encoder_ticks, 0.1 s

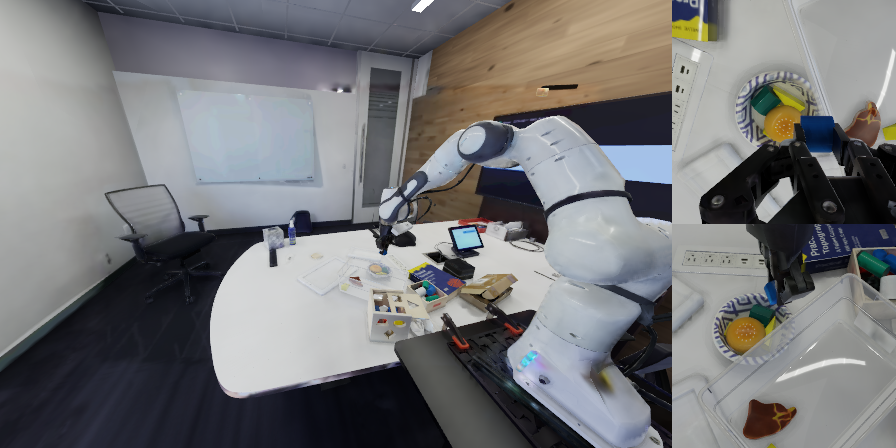R joints -2 43 9 -101 -13 145 -11, 658 77 187, 1 -1 -100, -42 91 -2, 29. Camera -166 586 700, 90 -26 -36, -27 -96 2
2027,2536,2149,901,1903,3692,1922,29

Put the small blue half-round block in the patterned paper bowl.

1987,2659,2170,1066,1896,3634,1779,0
